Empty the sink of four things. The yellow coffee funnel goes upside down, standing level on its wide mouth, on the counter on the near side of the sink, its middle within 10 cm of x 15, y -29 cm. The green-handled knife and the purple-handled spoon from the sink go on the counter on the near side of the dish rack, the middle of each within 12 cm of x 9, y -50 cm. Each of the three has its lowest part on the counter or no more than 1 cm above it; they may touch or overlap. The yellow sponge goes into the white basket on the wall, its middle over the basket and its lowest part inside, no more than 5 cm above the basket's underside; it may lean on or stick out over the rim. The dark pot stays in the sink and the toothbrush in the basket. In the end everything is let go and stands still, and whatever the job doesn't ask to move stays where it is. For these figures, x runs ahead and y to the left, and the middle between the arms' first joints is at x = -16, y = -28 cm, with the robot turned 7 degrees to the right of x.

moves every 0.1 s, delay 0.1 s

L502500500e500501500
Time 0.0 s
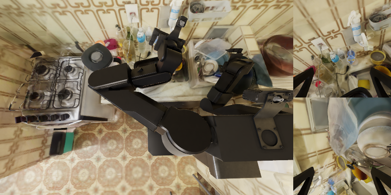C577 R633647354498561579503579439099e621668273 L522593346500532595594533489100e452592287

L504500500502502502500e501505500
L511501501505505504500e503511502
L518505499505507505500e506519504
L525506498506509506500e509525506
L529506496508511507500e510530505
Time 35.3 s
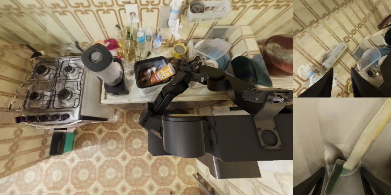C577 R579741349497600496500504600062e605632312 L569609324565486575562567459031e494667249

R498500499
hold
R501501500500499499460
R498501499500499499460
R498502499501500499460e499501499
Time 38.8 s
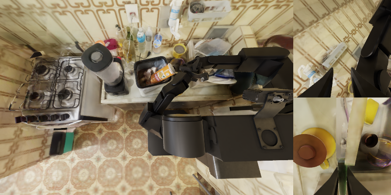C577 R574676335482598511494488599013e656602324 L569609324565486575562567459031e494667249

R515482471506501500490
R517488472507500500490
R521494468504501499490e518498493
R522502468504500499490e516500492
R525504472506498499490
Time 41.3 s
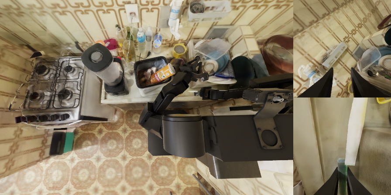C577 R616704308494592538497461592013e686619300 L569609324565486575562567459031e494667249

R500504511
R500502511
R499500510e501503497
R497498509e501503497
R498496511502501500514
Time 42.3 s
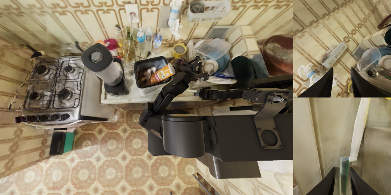C577 R617706309494592538496462592025e686621299 L569609324565486575562567459031e494667249

R499494513503501501500
R499495511
R500496509
R500497506
R500499503
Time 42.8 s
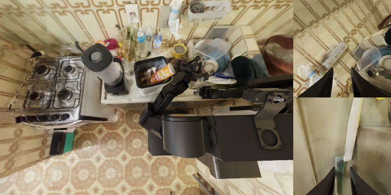C577 R616705311493592540497460592025e686620299 L569609324565486575562567459031e494667249

hold
hold
R501489499 L503507504498497502500
R502478498 L506514507496495504500
R494467494 L511522509493493505500
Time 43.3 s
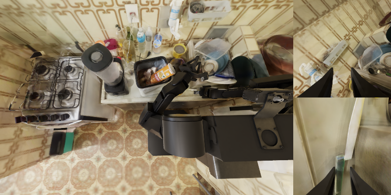C577 R617703312494591540497459591025e686619299 L568611325562489578561569461031e495667249

R489464489 L513527512491491506500
R485465489501497505500 L514534514489491505500
R486466493502494507500 L512538516489490506500
R495478497502496505500 L511528510491495503500
R496475502503497505500 L509525509492496503500
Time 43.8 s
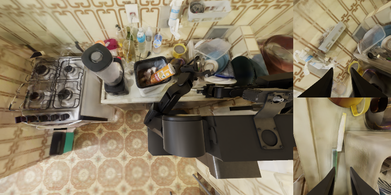C577 R613688310489590542496457590025e690613299 L571623331547506588559572463031e503670249

R496469503503496506500 L505527511491493505500
R496464506504495507500 L508529511491493505500
R502466510504497506513 L508528510492494504500
R506468511503498506513 L505530510491493504500
R508466515505498506508 L504532511491492505500
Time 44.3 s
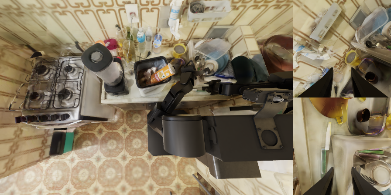C577 R612675314478586546495452588034e695603297 L571634336534520592557573462031e509671250

R511467517505500506519 L505531511491493505500
R513470517503501506518 L504531510490493505500
R515470519503501505510 L502530511491493505500
R516471522504503505518 L502529511492493504500e510501505
R517473523504504505517 L500530512491493505500
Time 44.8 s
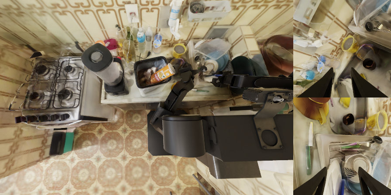C577 R617659323469580551500447584058e704590289 L568648341518535592556573461031e514672250

R519476523503504505510 L501530512491494506500
R522476526503505505518 L499526514492493506500
R523477526503506505517 L499527513492492505500
R522477526503507505509 L497526513492492505500
R522479526503507505512 L497527512491492505500e508499512
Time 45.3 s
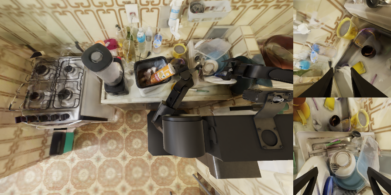C577 R625647335464574556511444582086e709582280 L565661346501548588553574459031e517672252

R522478527503507506512 L495526513491492505500e506498515
R523479526502508506507 L496525514492494506500
R523478528503508505500 L497527511492493506500
R521479527503508506500 L497527511491492505500
R521480525503507506500 L500524510491493504500
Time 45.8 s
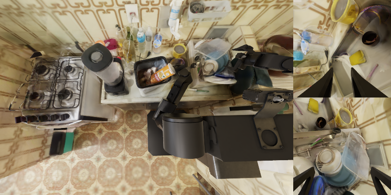C577 R633636347462568563526443578097e712578275 L559673351483559579551574456031e519672257

R516488516501505504500 L499515509495495502500e505497512
R514490514501505503500 L500512507496496502500e503498510
R510491512501504503500 L500513505495498503500
R511490513501504503500 L501514504495498503500
R510491511501504503500 L500511504496497502500
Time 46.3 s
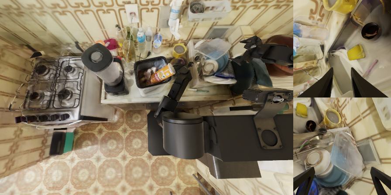C577 R639630355462564567536444574097e713577273 L557679354474564572552572454031e521671261

R509494509501503502500 L501509504497498501500
R506495506 L503506504497498501500
R507495506500502502500 L503505503497498501500
R506495506501503502500 L504504504
R506496505501503501500 L504505504498498500500
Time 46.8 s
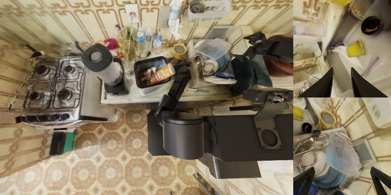C577 R642627359462561569541444572097e713576273 L555682355469566568551572453031e522671263

R505497504 L503506503498498500500
R504498503 L505504503
R503498502 L505501502
L505500502
L505500502
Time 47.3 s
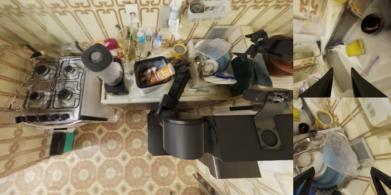C577 R643625361463561570542444571097e713576273 L554684356468567567551572452031e522670263

L505500502
L504500501
hold
hold
hold
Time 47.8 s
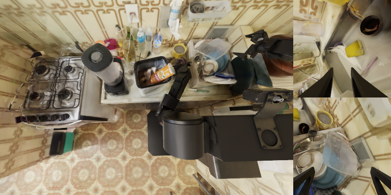C577 R643625361463561570543444571097e713576272 L556684356468567567551571452031e524670264

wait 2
L498505502498498500500e503500502
L490520507494495499500e506499504
L482539511489491496500e510498507
L475559510483487494500e512497509
L477573502479486491500e516497510
L484579492477486489500e518496510
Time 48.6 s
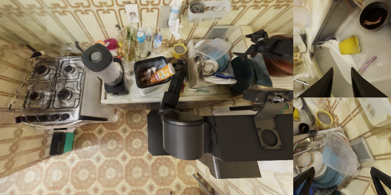C577 R643625361463561570543444571097e713576272 L548699361465579551563560451031e528669267

L494578480477486487500e518496509
L504570474478488487500e516496508
L509554474482491489500e514496506
L510534481489495492500e509498504
L506514491495498496500e503499501
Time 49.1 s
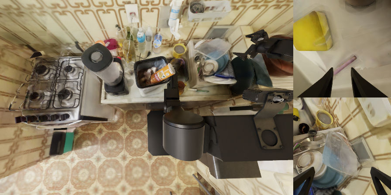C577 R643625361463561570543444571097e713576272 L547730353475595516582530451031e535668271

L502504497
hold
hold
hold
hold
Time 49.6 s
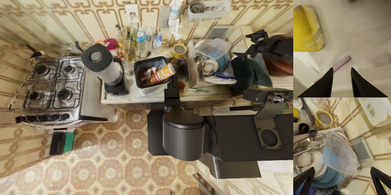C577 R643625361463561570543444571097e713576272 L548732351477596514583527451031e536667271

hold
hold
L498502502501503500500e500500500
L496508504501509501500e500499502
L493515504500516502500e500498504
L497520500497519499500e500497506
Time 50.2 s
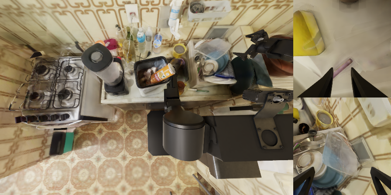C577 R643625361463561570543444571097e713576272 L547734353478596518577528443031e536667272

L499520495495516497500e500498506
L499514494496511498500e500498504
L499509494497504499500e500500501
L498508492
L498507491
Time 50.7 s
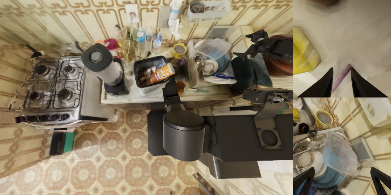C577 R643625361463561570543444571097e713576272 L547739354485597519565525428031e537666274

L498507491
L498507492
L498507492
L498507491
L498507491
L498507492
L498509492498501501469
L498510492498501501469
L497509492498500501483
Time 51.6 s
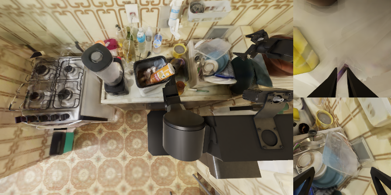C577 R643625361463561570543444571097e713576272 L547739354485597519565524428009e537666274

L496507493
L497507493
L497507493
L497507493
L497507493
L497507493
L497507493
L498501492
L500496492
L501492495499500500536
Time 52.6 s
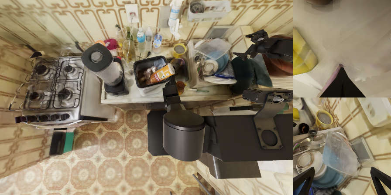C577 R643625361463561570543444571097e713576272 L547739353484597517564523427000e537666274

L502489500501500500536
L501488504502500500527e495501498
L501489504502500500507e495501498
L500500500500500500500
L500500500500500500500
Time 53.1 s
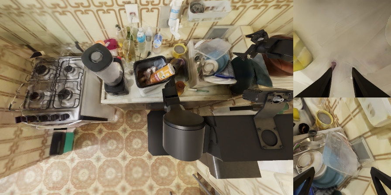C577 R643625361463561570543444571097e713576272 L548740351486598516567521428035e536667273

L499505500
L499504501
L498504497
L497504496
L497503497
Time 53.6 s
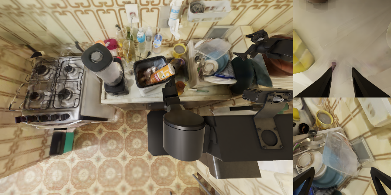C577 R643625361463561570543444571097e713576272 L548740352487598517567521429035e536666274

L495501502502499502500e499501498
L490495511508497505500e501501496
L490491514509497505500e503502496
L497493507505499502500e502501496
L501493506503499500500
L501493505
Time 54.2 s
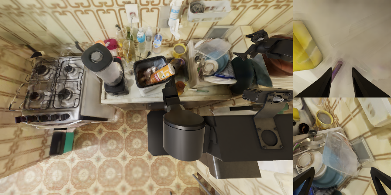C577 R643625361463561570543444571097e713576272 L545740354482596522568529433035e536667273

L501494505
L501494505
L501494505
L501495503
L501497502
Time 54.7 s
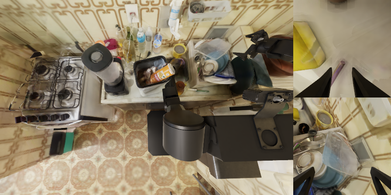C577 R643625361463561570543444571097e713576272 L545738355481595524568530433035e536667273

hold
hold
hold
L498503501501500502500e500500500
L496506504504501505500e500499502
L497508503503502505500e500499503
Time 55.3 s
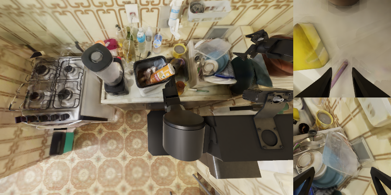C577 R643625361463561570543444571097e713576272 L544737357479594527569534436035e536667273

L502509497499502502500e500499503
L502506497
L501503499
L502503499
L502503499
L502502499
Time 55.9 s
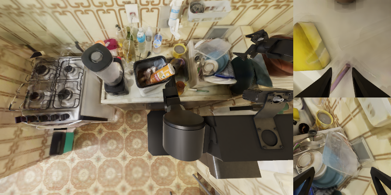C577 R643625361463561570543444571097e713576272 L543739357477593529567537436035e536667273

L501502499
L501502499
L501502500
L501505500500501501465
L501507499499501501465
L501506499498501501479
L500503500499501500491
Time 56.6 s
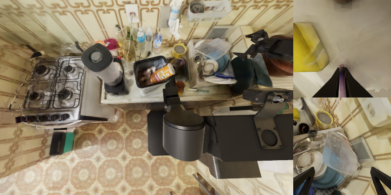C577 R643625361463561570543444571097e713576272 L543740357477593529567537436009e536666273

L500503498499501500491
L499503498499500501491
L499502499
L500503498
L500503497
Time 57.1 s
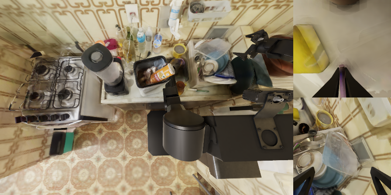C577 R643625361463561570543444571097e713576272 L544740358477593530567537436009e536666274

L499503498
L499502498
L499502498
L499502498
L499502498
L502495502502501500491
L505487507504501500491
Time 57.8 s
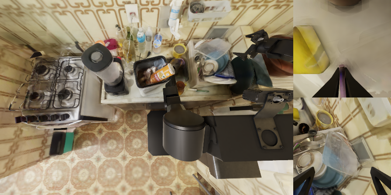C577 R643625361463561570543444571097e713576272 L544740358476593530566538435009e536666274

L508478512507502500491
L511468519511502500491
L513457525516504499491e495504491
L513452525518505499491e490505489
L510449519517508502491
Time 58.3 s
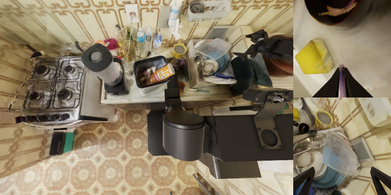C577 R643625361463561570543444571097e713576272 L552732361480589541563543435009e537667271

L502448515515506503491
L511441513514506502491
L521437511513507500491e490502496
L527435505513508500491e488502497
L527436501514511502491
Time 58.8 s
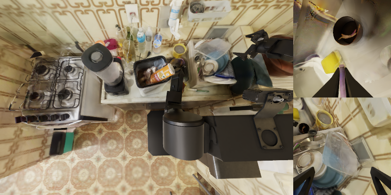C577 R643625361463561570543444571097e713576272 L562711363485581556553555435009e536669266

L524442492513510501491
L527445486511510500491
L531446481511510499491e490502495
L533446479512509498491e488501498
L527455479511510501491
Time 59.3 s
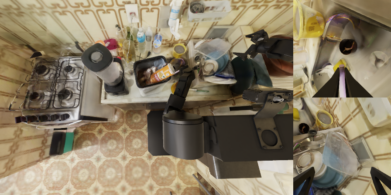C577 R643625361463561570543444571097e713576272 L579690356495573568539564434009e536671262

L519467479508507500491
L519471479507507500491
L512476487506505499491e488499505
L514475486506504498491e486499508
L514475484507506501491
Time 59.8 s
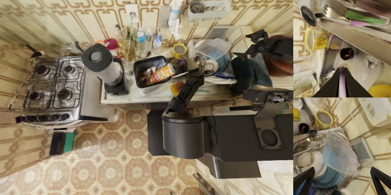C577 R643625361463561570543444571097e713576272 L590680345503568573531569435009e534671260

L519471480508507499491
L514476486506505498491
L514482481504505498491e494500502
L517480478504506498491e495499503
L523477472506509498491
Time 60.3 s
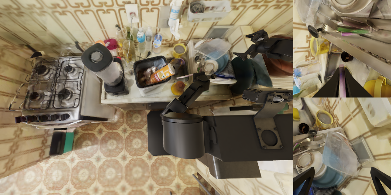C577 R643625361463561570543444571097e713576272 L598675336508564576523573436009e533671260

L511481484505504498491
L513487480503504498491
L517488475503506498491
L523487468503508498491e502501496
L515487479503505497491e500500500
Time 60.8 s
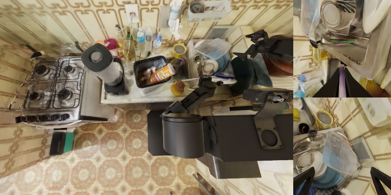C577 R643625361463561570543444571097e713576272 L606672326515562577516576437009e533672258

L514491482503504497491
L516496477502504498491
L522502467500506499491
L515500478500505498491
L515504485499503498491
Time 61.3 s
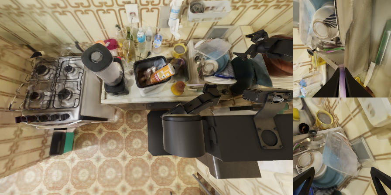C577 R643625361463561570543444571097e713576272 L614674314521561577510577436009e535672255

L517512485498502500491
L523520478496503501491
L516512484497503500491
L513514492497501501491e507499504
L515520496497500502491e510498507
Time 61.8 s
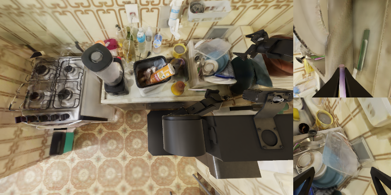C577 R643625361463561570543444571097e713576272 L621682307522565573507574433009e538673252

L521528495496501505491
L515515498498500502491
L512513500499500502491
L509517501499499502491
L511520500498499502491
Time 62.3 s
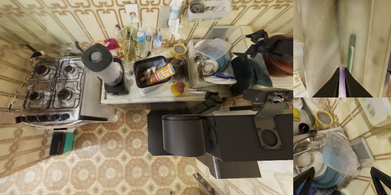C577 R643625361463561570543444571097e713576272 L627694305517570570502570429009e543672253

L509512501e507497511
L506508502e502497513
L504506504
L500507504
L499506502
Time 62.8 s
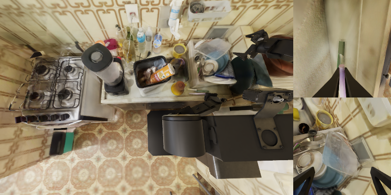C577 R643625361463561570543444571097e713576272 L630702304515571568502569428009e545671255

L499505503
L500504503e497498512
L500503503e497498513
L498502504
L495501504
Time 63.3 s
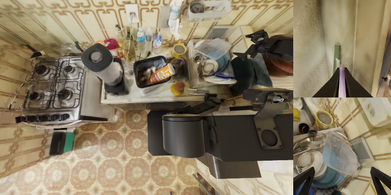C577 R643625361463561570543444571097e713576272 L631704304516571568502569428009e545670258

L495499504501500501514
L495497506501500501514
L497497506501500500512
L499495505
L498496504
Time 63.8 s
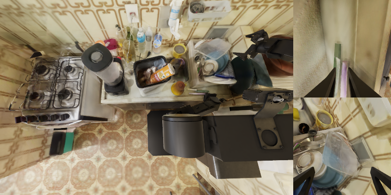C577 R643625361463561570543444571097e713576272 L630704305515571569501569428022e545670258

L499496504
L499496504
L499496504
L498497503
L499498501
L500497501
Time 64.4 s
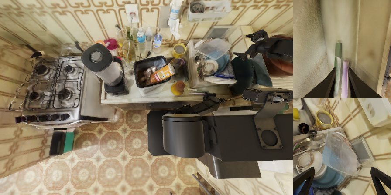C577 R643625361463561570543444571097e713576272 L630705306515571569501570428022e545670259

L502496501
L501497501
hold
hold
hold
